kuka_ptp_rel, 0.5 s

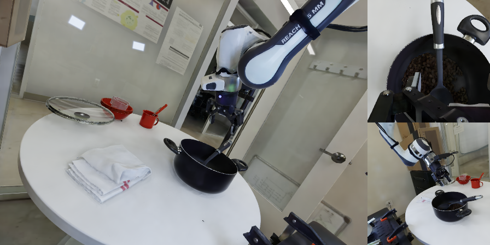R joints 16 19 -21 -130 -45 145 -69, 535 -132 221, 5 -52 -86, -98 -21 7, 88. Camera 133 419 336, 72 -65 -23, -54 -74 40

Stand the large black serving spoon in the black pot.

PTP_REL {A1 0.23, A2 -0.02, A3 -0.25, A4 -0.04, A5 0.22, A6 0.13, A7 -0.63}
GRIP(87.9)
